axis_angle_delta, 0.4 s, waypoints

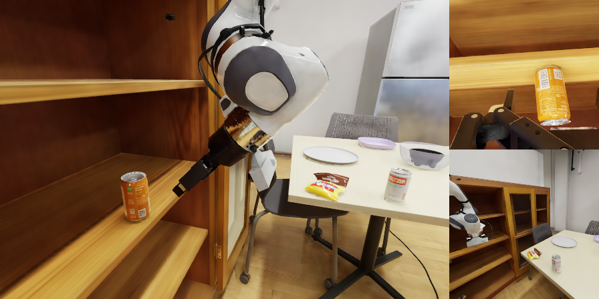R 542 334 164, 41 57 -71, -79 61 3, 87. Camera 100 398 385, 90 -31 -30, -33 -94 0

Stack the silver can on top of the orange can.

position: -2.2 -17.1 -0.5; rotation: 0.45 0.20 -0.87 12.2
